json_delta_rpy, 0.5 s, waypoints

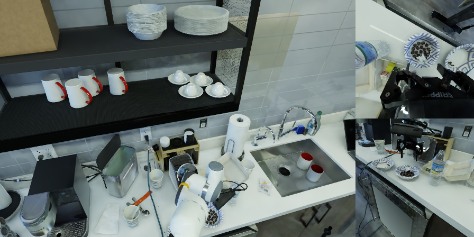R 572 -332 101, 3 1 -100, -42 91 0, 88. Camera -65 18 1287, 75 -20 -63, -26 -97 0

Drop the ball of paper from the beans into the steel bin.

{"arm": {"position": {"x": -0.2, "y": 4.0, "z": -70.8}, "rotation": {"roll": 0.3, "pitch": 0.0, "yaw": 0.1}, "grip": 0.68}}
